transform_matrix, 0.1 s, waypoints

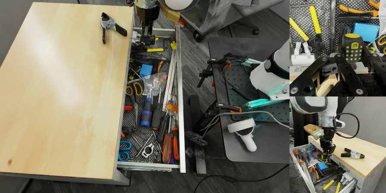R 508 -62 28, -2 -2 -100, 4 100 -3, 29. Camera 483 448 559, 3 -45 -89, -100 -8 1
matrix: -0.999 0.037 -0.022 0.508 0.038 0.999 -0.025 -0.062 0.021 -0.026 -0.999 0.028; gripper: 0.029

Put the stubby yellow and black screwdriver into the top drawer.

matrix: -0.998 -0.056 -0.005 0.491 -0.056 0.998 -0.003 -0.093 0.005 -0.003 -1.000 0.036; gripper: 0.000
